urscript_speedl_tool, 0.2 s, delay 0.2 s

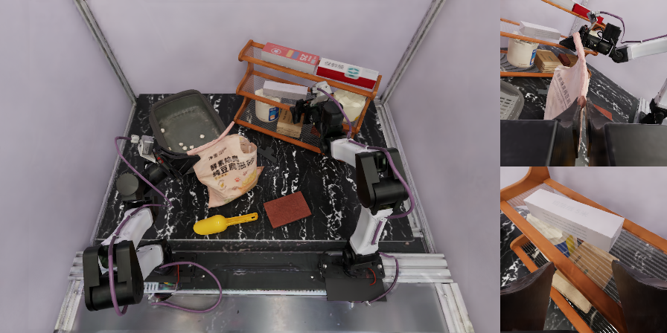R 177 765 711, -37 11 92, 93 3 37, 70. L -179 686 440, 77 -22 59, 46 -43 -77, 5. Camera 948, -2 86 51, 100 2 0

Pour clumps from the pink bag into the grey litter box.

speedl(in_tool([0.000, 0.000, 0.000, 0.00, 0.00, 0.00]), a=5) # right
rq_move(44) # right
speedl(in_tool([-0.004, 0.000, 0.000, 0.02, 0.01, 0.01]), a=5) # left
rq_move(255) # left
